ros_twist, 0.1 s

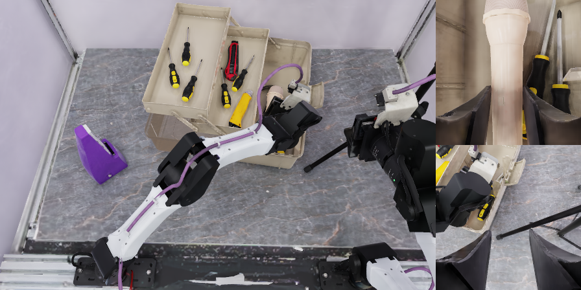R 248 -255 306, 92 17 -34, 18 -98 0, 46. L 441 -103 60, 86 4 -51, -18 -91 -37, 33. Camera -169 17 962, 50 3 -87, 2 -100 -3

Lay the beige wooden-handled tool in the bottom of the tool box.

right_twist: {linear: {x: 0.000, y: 0.000, z: 0.000}, angular: {x: 0.00, y: 0.00, z: 0.00}}
right_gripper: {position: 0.046}
left_twist: {linear: {x: 0.000, y: 0.000, z: 0.000}, angular: {x: 0.00, y: 0.00, z: 0.00}}
left_gripper: {position: 0.000}
